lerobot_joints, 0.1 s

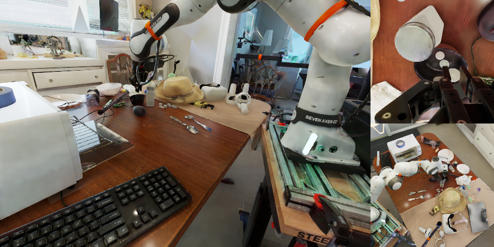R joints -4 53 -13 -75 3 140 -6, 774 -205 97, 18 -18 -97, 14 98 -16, 19. Camera 248 651 356, 25 -87 -42, -95 -31 8
{"j1.pos": -3.9, "j2.pos": 52.7, "j3.pos": -12.9, "j4.pos": -74.7, "j5.pos": 3.3, "j6.pos": 139.9, "j7.pos": -5.8, "grip.pos": 22}

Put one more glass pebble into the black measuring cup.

{"j1.pos": -6.0, "j2.pos": 56.4, "j3.pos": -12.4, "j4.pos": -67.8, "j5.pos": 2.2, "j6.pos": 136.8, "j7.pos": -10.4, "grip.pos": 0}
